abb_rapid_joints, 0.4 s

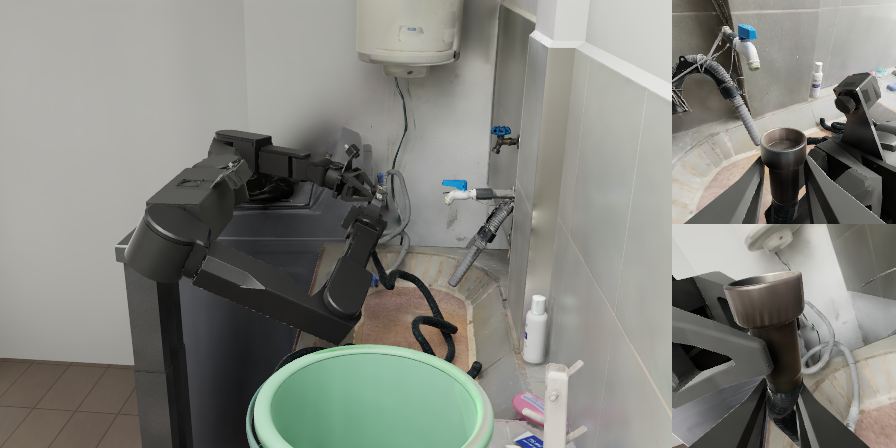R joints -61 -12 77 -76 -85 4 11, 456 357 210, -2 100 4, 90 3 -44, 21. L joints 100 -102 -102 127 87 -1 -14, 471 349 259, 87 -42 -26, -44 -90 0, 30. Torso joints 32. Base. Camera 599 -1441 834, -12 93 -34, 99 12 0
T_ROB_R: MoveAbsJ [-60.7,-12.3,77.1,-76.4,-84.7,4.2,10.6], vmax, fine, tool0;
T_ROB_R: g_MoveTo 21.1;
T_ROB_L: MoveAbsJ [100.4,-102.3,-102.4,126.8,86.7,-1.2,-14.4], vmax, fine, tool0;
T_ROB_L: g_MoveTo 30.1;
Set_torso [31.9];
Set_base [0.0,0.0,0.0];

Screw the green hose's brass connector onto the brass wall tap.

T_ROB_R: MoveAbsJ [-60.8,-12.3,77.0,-76.4,-84.8,4.6,10.5], vmax, fine, tool0;
T_ROB_R: g_MoveTo 0.0;
T_ROB_L: MoveAbsJ [100.1,-102.0,-103.1,126.8,86.3,-0.7,-13.4], vmax, fine, tool0;
T_ROB_L: g_MoveTo 0.0;
